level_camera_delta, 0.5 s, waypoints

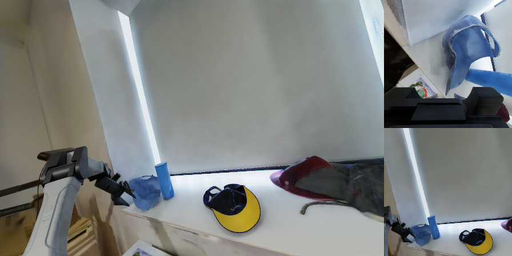R -422 281 705, 39 79 47, 77 -56 29, 45. Camera 354, 1 -2 100, 96 26 0

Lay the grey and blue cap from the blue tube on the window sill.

R486434459496507497511
